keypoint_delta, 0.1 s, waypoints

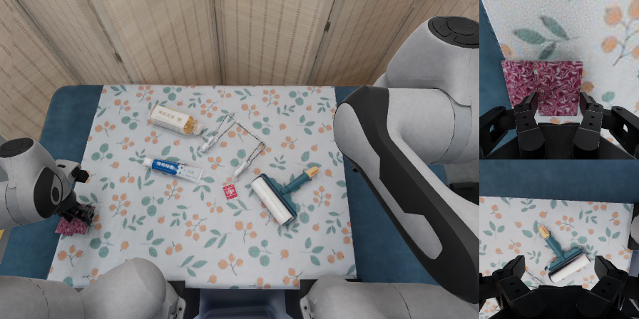R 250 572 265, -1 100 -1, 1 0 -100, 85. L -487 839 162, -5 96 -27, 98 0 -19, 52. Camera 884, -1 92 39, 100 1 0

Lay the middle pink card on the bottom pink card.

L469504501491500501511500497
